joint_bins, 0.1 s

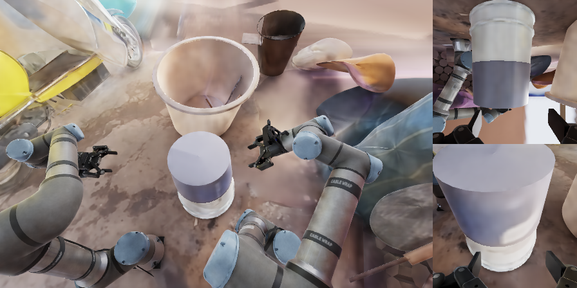R joints 55 -116 111 -58 -53 230, 325 -169 345, 5 71 -70, 100 -7 -1, 87. L joints 125 -82 99 -36 -147 -17, 321 416 322, 5 -98 -18, 100 5 -2, 88. Camera -88 -49 1058, 56 2 -83, 0 -100 -2

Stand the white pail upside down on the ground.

done
